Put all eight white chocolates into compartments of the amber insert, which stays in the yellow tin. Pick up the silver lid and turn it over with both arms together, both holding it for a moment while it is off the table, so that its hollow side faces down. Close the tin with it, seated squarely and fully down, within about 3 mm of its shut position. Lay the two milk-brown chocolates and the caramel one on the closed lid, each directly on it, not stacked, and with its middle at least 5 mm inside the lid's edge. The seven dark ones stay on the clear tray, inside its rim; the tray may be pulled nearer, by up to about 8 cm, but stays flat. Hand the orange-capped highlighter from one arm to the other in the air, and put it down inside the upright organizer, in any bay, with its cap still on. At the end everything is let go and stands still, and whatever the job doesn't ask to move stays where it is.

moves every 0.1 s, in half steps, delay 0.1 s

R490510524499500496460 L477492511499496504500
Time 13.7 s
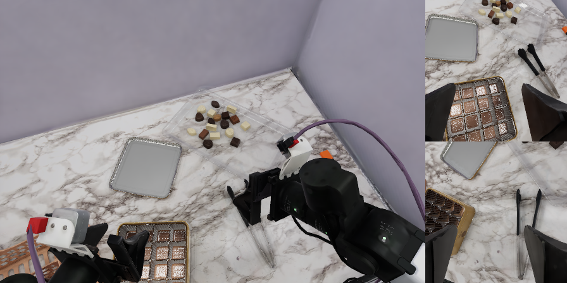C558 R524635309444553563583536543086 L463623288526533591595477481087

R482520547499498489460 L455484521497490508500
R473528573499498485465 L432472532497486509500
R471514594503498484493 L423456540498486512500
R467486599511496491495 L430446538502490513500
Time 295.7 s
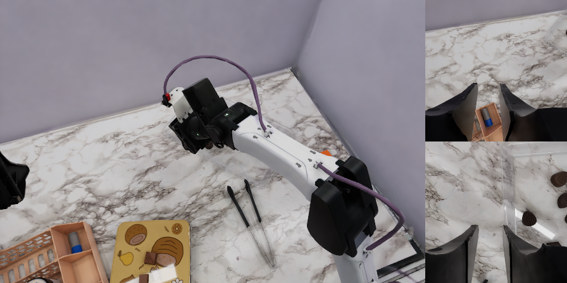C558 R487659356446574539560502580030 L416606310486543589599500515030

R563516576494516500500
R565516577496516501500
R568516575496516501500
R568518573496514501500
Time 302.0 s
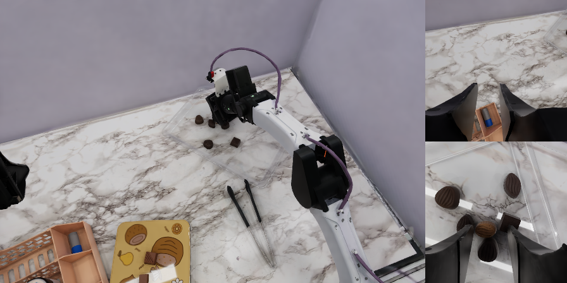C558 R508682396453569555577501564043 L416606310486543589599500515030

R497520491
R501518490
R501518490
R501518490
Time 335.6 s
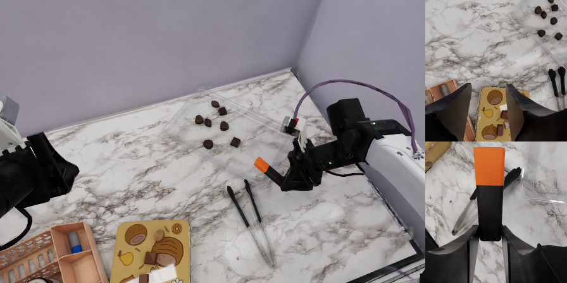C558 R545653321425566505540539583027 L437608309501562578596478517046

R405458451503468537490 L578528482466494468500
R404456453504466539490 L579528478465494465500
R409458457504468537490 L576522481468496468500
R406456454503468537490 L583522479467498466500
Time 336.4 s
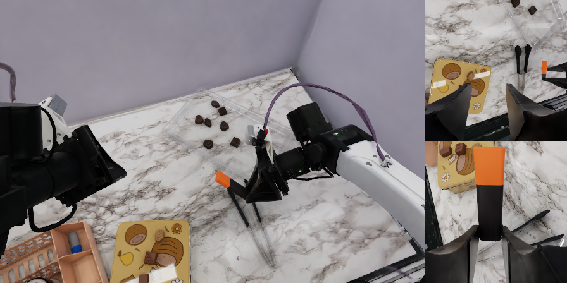C558 R521645311413546484504539592027 L459612308517577562586458528046

R413468458493470534490 L582518477466498468500
R415468459493470534490 L590520477463498465500
R418464460493470534490 L595520475460498461500
R439468469493476527490 L577516477468498468500
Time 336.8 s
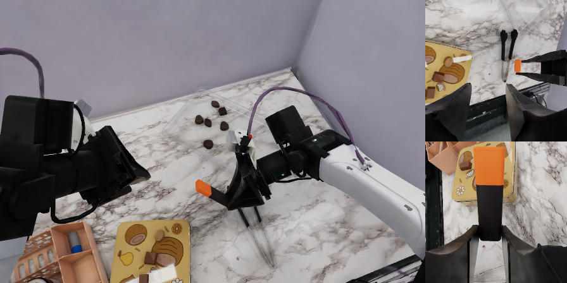C558 R509643306411536473487538592027 L470614307528580552579450534046

R457474477493482521490 L572528480471500473500
R477476488493490515490 L567536482475500479500
R484476491494492511490 L563550487480500485500
R484480491492492510490 L563566496485500489500
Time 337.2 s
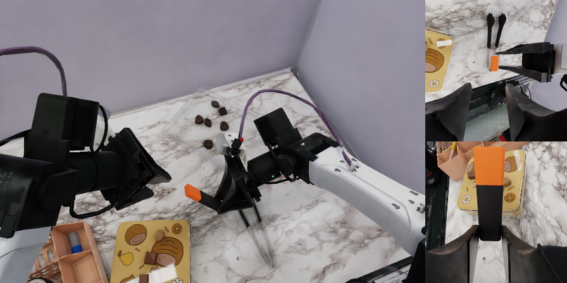C558 R505642304410530468480537591027 L479616306537581545573445540046

R487480489493492508490 L547548499490500492500
R486482491493494508490 L539532504498500493500
R490484492496496505490 L534512507504498493500
R495490496 L532522504
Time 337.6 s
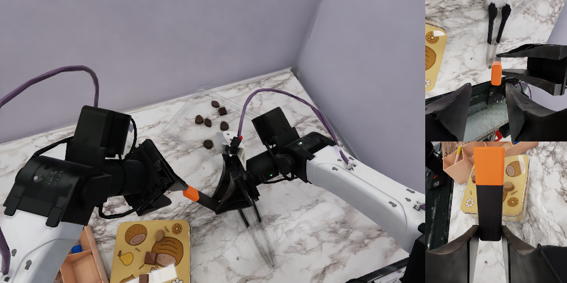C558 R503640303410527465477539589027 L485626306539583539572446544046

R498494499 L526514498
L522506497
L518500497
L516506495
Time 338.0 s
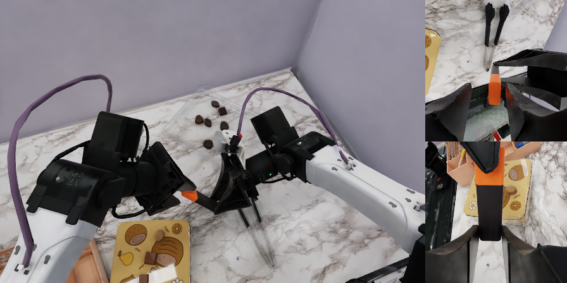C558 R503639302410525464475539589027 L489630307540583539571445544046

L517504493
L517502493
L515502494
L513502492
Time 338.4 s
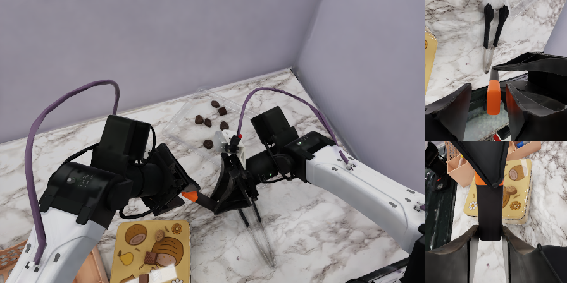C558 R503639302410525464475539589027 L491633308540583540571445544046

L509498491
L508496490
L506492489
L504492489
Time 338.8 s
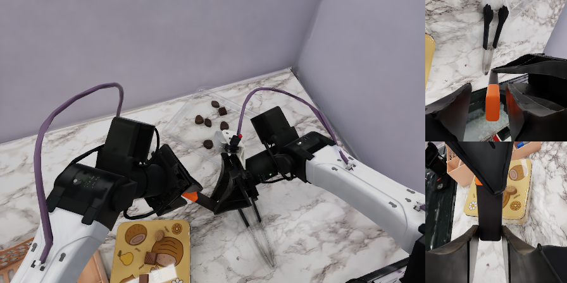C558 R503639302410525464475539589027 L492634308540582540571444544046

L504492489
L504492489
L504492489
L501490490
L500492494
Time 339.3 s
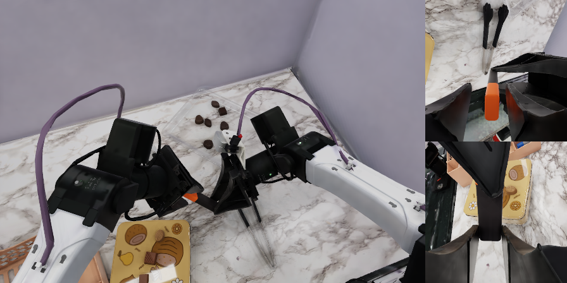C558 R503639302410525464475539589027 L493633308540582540571444544046

L499496497
hold
L498506499
L498506499
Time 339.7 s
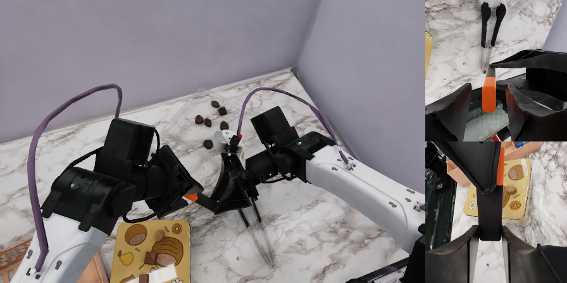C558 R503639303410526464476539589027 L493632307540582541570444543046

L498506499
L500504500
hold
L500502500500502500460
L500504500500502500460
L500502500500500500466
L498504499497500501488
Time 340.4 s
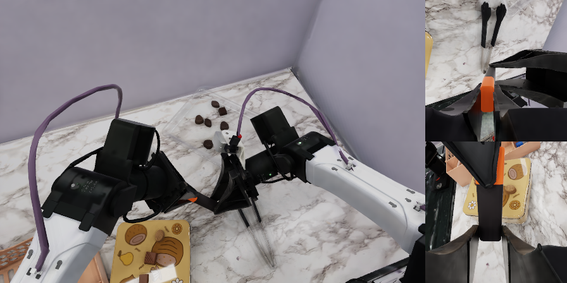C558 R503639303410526464476539589027 L493632307540582541570444543014

L498504499497500501488
L498502499497500501488
hold
hold
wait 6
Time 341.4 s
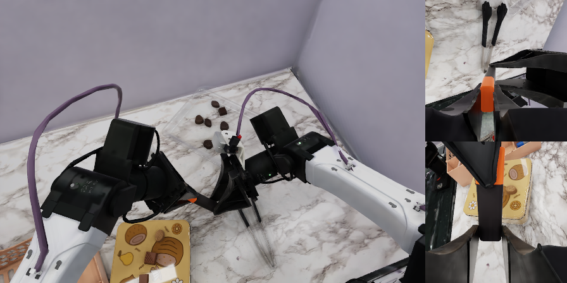C558 R503639302410526464475539589027 L492632307540582540570444544014

hold
hold
hold
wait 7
R500500500500500500523
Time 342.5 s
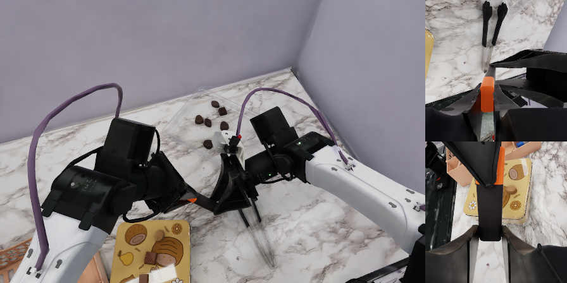C558 R503639302410526464475539589027 L492632307540582540571444544014

R500500500500500500523
R500500500499500502521
hold
L501494503
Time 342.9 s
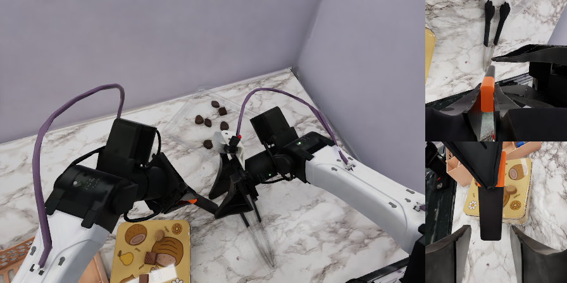C558 R503639302410526464476539589049 L492633307540583539571445545014

L501494503
L501494503
L501494503
L501494503
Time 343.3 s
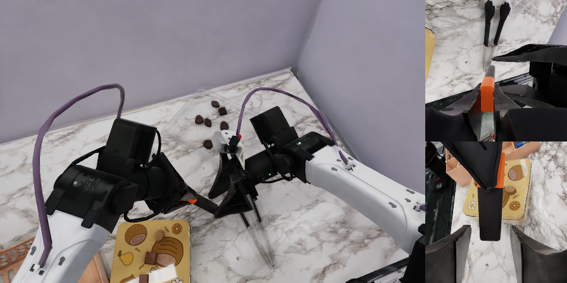C558 R502639303410526464475539589049 L492633307540583539571446545014

R520496503 L501494503
R540492511 L501494503
R563484521 L501494503
R576474532 L500496500
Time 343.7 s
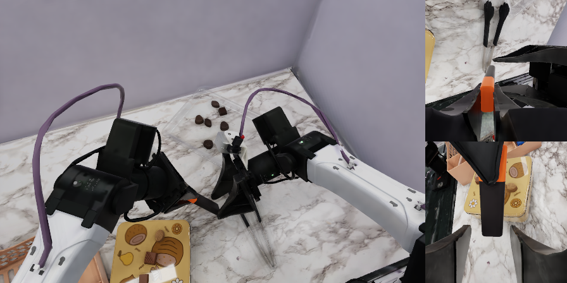C558 R505639303410526464476539589049 L492633307540583539571445544014

R573476529 L475494494500494506490
R571486515496494499500 L449492489497488514490
R549496497492492499500 L422492482495482522490
R529496489492492499500 L399488473491478527490
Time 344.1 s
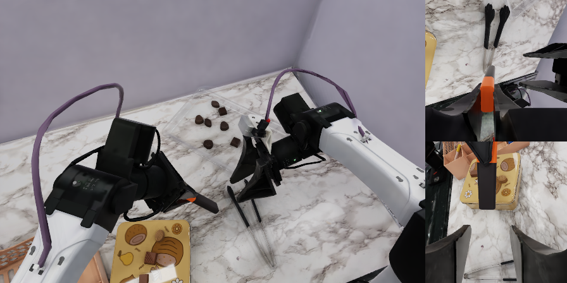C558 R516635310409526467477536591049 L491633307537584540571446545014

R513496485494494500500 L401482469491478527490
R505496491494496500500 L398478464490478528490
R503496499 L401478463490478530490
L406476465490480528490
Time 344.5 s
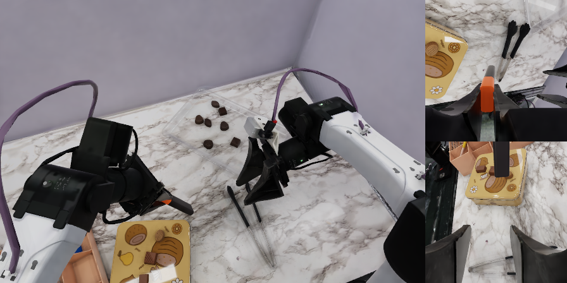C558 R518635308410526464475537589049 L477633306523589540571457555014

L401476463492478531490
L395476461491476533490
L401476461490478530490
L397476461490478530490
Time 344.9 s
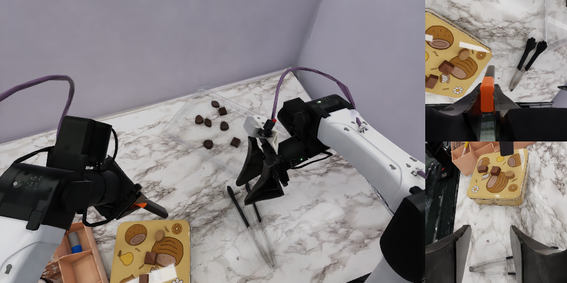C558 R518635308411526463474538589049 L466632304510592538571466562014

L395478461489476532490
L402484459489478532490
L400484458489478532490
L398484458489478532490
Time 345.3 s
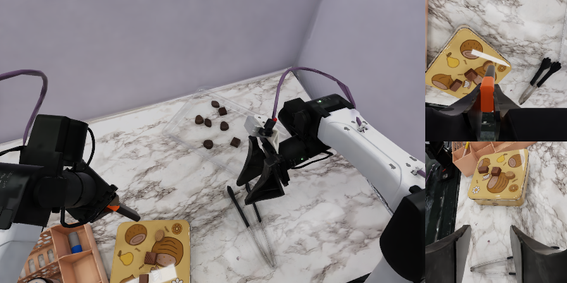C558 R518635308411525463474539588049 L451631301492594534566479572014

L401482461489478532490
L398484459491476533490
L396486459490476535490
L402488459489478532490
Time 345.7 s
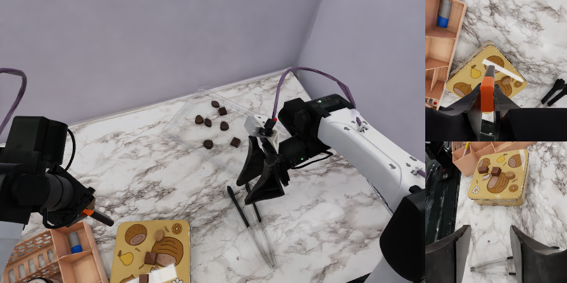C558 R518635308411525463474539588049 L438631299478593530561489579014

L397496455487476534490
L396502453484476535490
L402506453483478532490
L404508453483478532490
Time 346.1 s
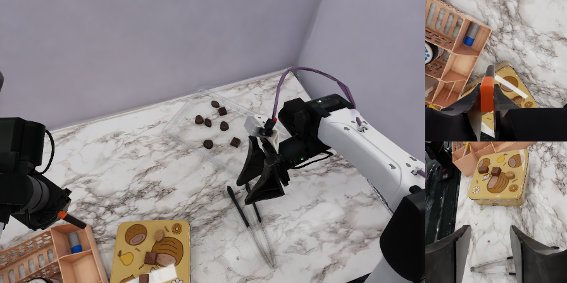C558 R518635308411525463474539588049 L424631297463590524553498585014

L411506458485480531490
L418506460486480529490
L429502466489484528490
L446496472492488523490
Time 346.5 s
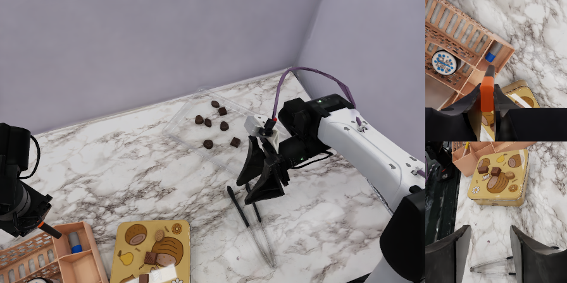C558 R518635309411525463474539589049 L414633293453587516545508589014

L454498474491490520490
L460496476492490518490
L460496476492490516490
L462498475492490516490
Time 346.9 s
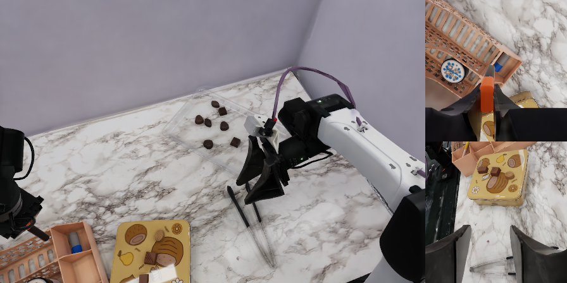C558 R518635309411525463474538589049 L408634292447584513540512591014

L464502475491490516490
L466502476491492514490
L466500476491492514490
L470500477491492514490
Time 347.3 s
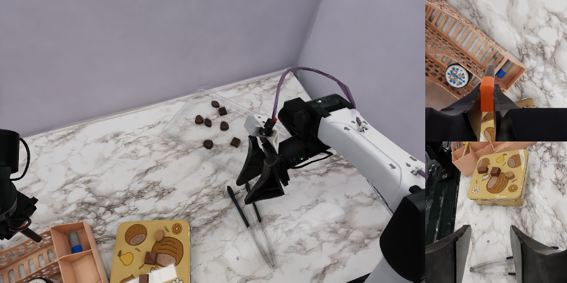C558 R518635309411525463474539589049 L405634291444582511538513592014

L476500477492494512490
L482500479492494510490
L485500480491496509490
L486498478493496508490
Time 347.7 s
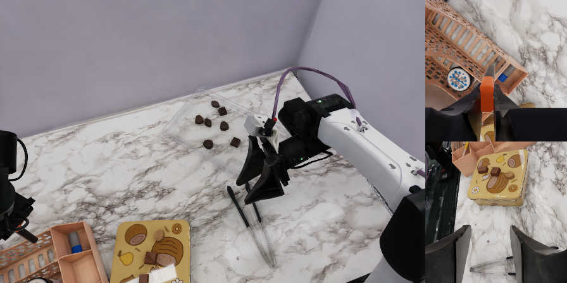C558 R518635309411525463474539589049 L403634291442581510536514592014

L486498478493496508490
L487498481494496506490
L492494485494496504490
L496492488
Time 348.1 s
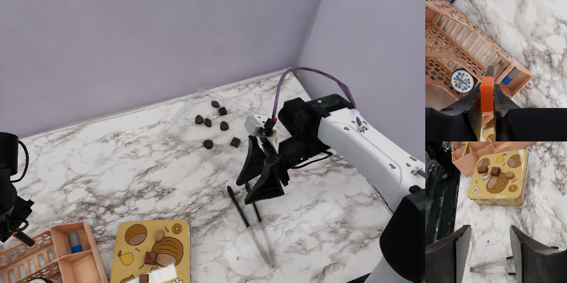C558 R518635309411525463474539589049 L401635290440579507534518592014

L501494492
L501494496
L502494501
L501494503
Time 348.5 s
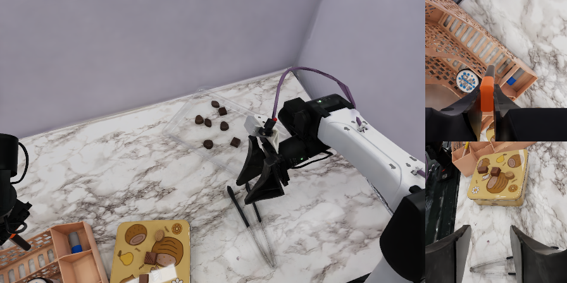C558 R518635309411525463474539589049 L401635288439579505534521592014

L501494504
L503498505
L501500504
L501502503
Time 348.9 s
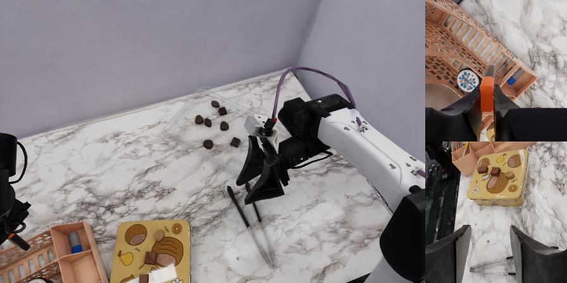C558 R518635309411525463474539589049 L401634288439579505534520592014

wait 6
L500524500
L496546499
L496568494
L494576494
L494572500
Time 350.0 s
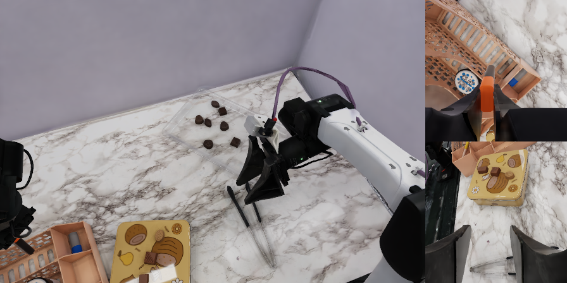C558 R518635309411525463474539589049 L401640286439579504533521592014

L492568504508502501490
L494564506508502501490
L494564504506502500490
L496542507506502500490
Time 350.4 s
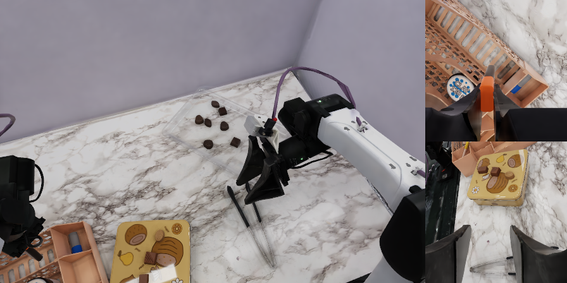C558 R518635309411525463474539589049 L400650285439579503532521592014

L496542505
L497540503
L498544499
L499534497
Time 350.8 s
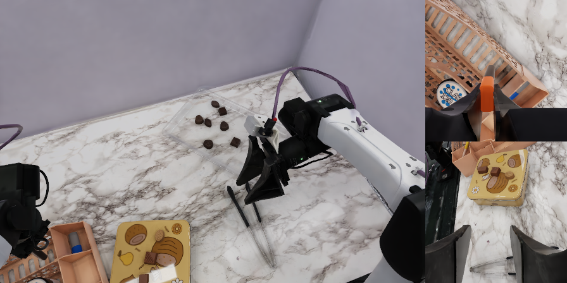C558 R518635309411525463474539589049 L399657286439579505532519593014

L499528497
L499526497
L500530494
L500530494496504499490
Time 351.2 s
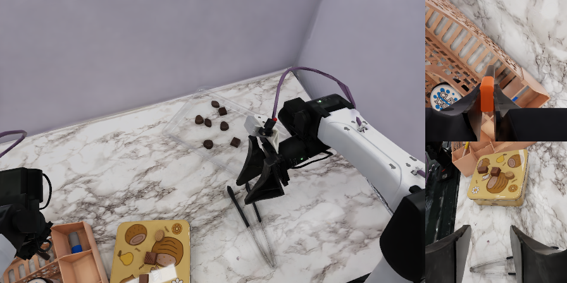C558 R518635309411525463474539589049 L399660286438578506531518593014

L500532494496506499490
L501532492496506499490
L501528492496506499490
L501522492496504499490
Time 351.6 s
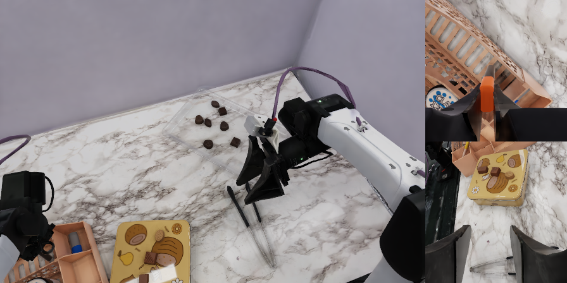C558 R518635309411525463474539589049 L399663286438578506532517593014

L499514496
L500512494496504499490
L501514492494504498490
L501514490494504498490
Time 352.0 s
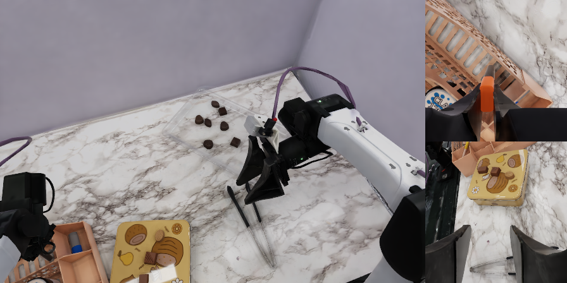C558 R518635309411525463474539589049 L399663286438578507532517593014

L503512492494504498490
L502510494
L503504499
hold
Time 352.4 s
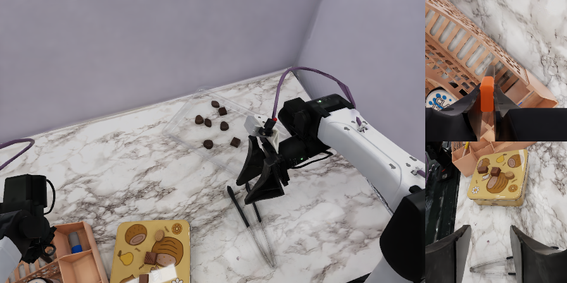C558 R518635309411525463474539589049 L399665285438578506533519592014

hold
hold
hold
L500500500500500500514
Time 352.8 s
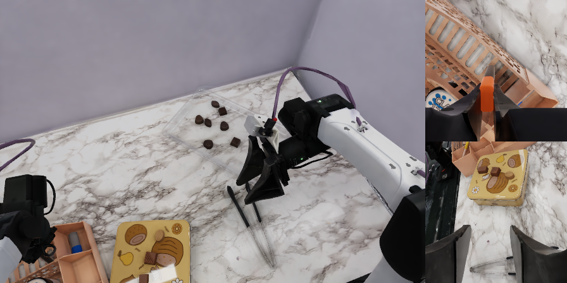C558 R518635309411525463474539589049 L399665285439579506534519592014

L500500500500500500513
L500500500500500500513
hold
hold
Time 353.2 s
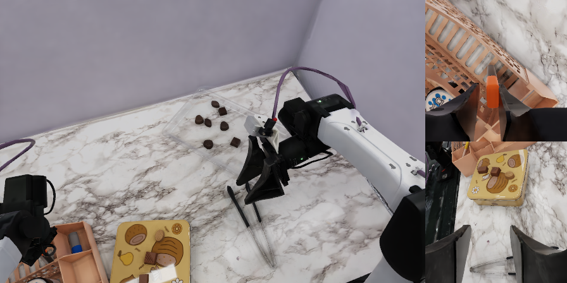C558 R518635309411525463474539589049 L399665285439579506534519592026

hold
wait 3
L502482501
L503464503
L504448506
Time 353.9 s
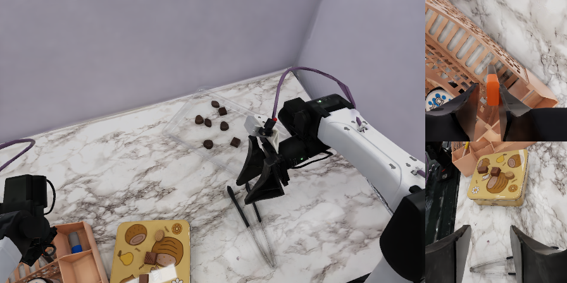C558 R518635309411525463474539589049 L399665285439579506534519592026

L503430509
L504422512
L506422506
L509406503
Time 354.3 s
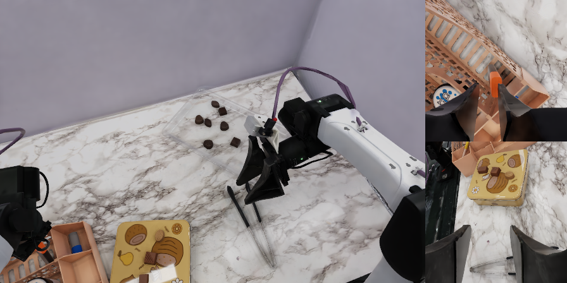C558 R518635309411525463474539589049 L398657287439579507534518592026

L511392504
L514390503
L516404501492498497500
L518456491486498497500
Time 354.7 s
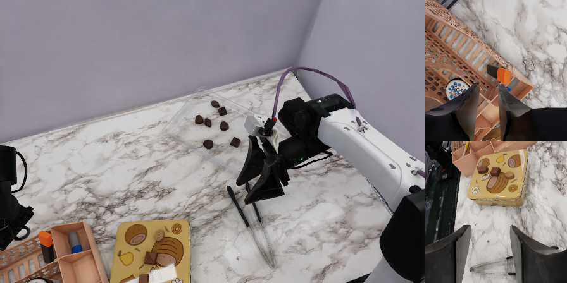C558 R518635309411525463474539589049 L398638290438577512534513593026

L515494488482498496500
L513518485482498496500
L511516493488498498500
L508510501492498499500
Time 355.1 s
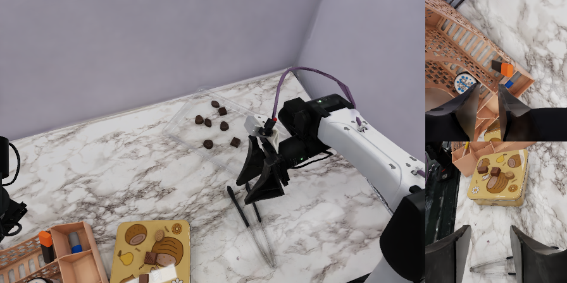C558 R518635309411525463474539589049 L399634288438578508534517593026

L507508504
L506506506
L503504505
hold
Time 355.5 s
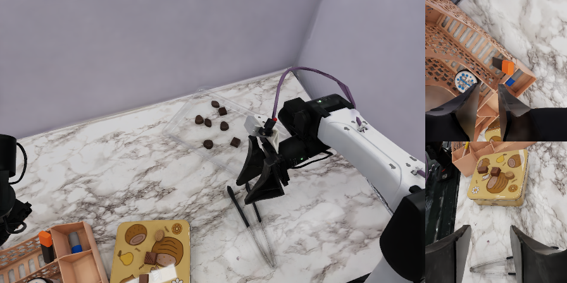C558 R518635309411525463474539589049 L400636289439579506534519592026

L496494499
L496494499
L496496499
L496496499
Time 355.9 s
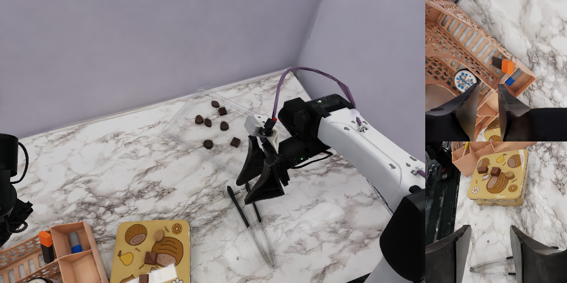C558 R518635309411525463474539589049 L401636289439579505533519592026

L496496499
L498496499
L498498499
hold
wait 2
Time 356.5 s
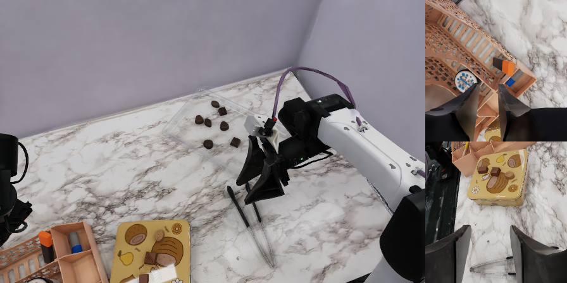C558 R518635309411525463474539589049 L400635288439579505533520592026

hold
hold
hold
hold
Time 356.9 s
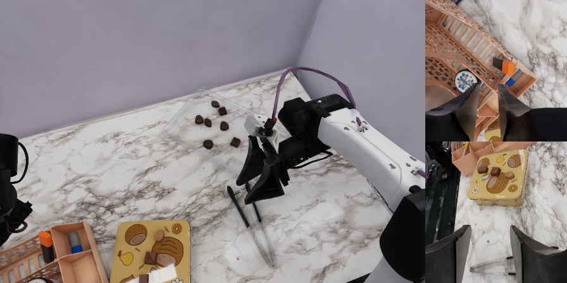C558 R518635309411525463474539589049 L400635288439579505533520592026

hold
hold
hold
hold
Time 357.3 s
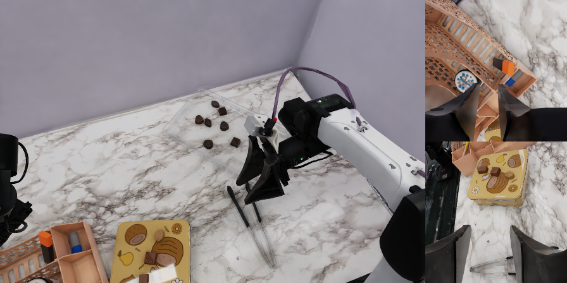C558 R518635309411525463474539589049 L400635288439579505533520592026

hold
hold
